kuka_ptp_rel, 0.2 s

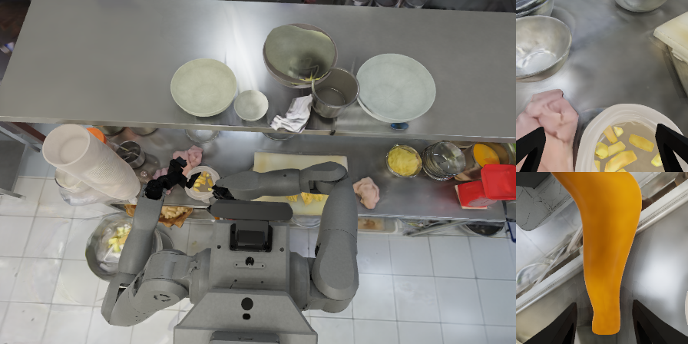R joints -62 -15 106 99 20 -37 70, 339 134 31, -1 0 -100, 59 81 -1, 44. L joints -26 34 10 -119 16 32 36, 449 291 149, 65 -52 -55, -62 -78 1, 89. Camera 24 -9 1409, 32 0 -95, 4 -100 1

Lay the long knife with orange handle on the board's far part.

R: PTP_REL {A1 3.83, A2 -0.80, A3 -3.42, A4 -0.51, A5 5.50, A6 1.42, A7 2.91}
R: GRIP(46.0)
L: GRIP(89.6)
